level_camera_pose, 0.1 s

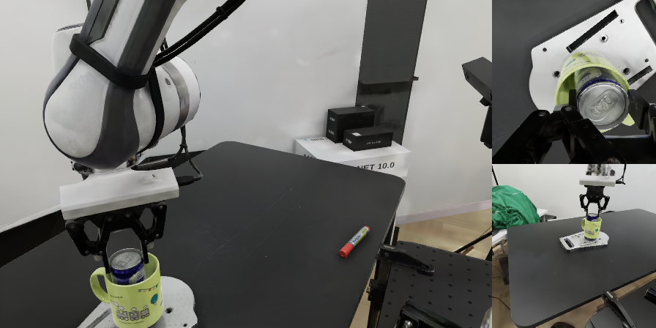R -186 381 470, 2 100 -1, -92 1 -39, 52. Camera 540, 0 42 91, 100 0 0
R453595367502600499408501461052

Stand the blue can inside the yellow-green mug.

R452598367500600500408500461012
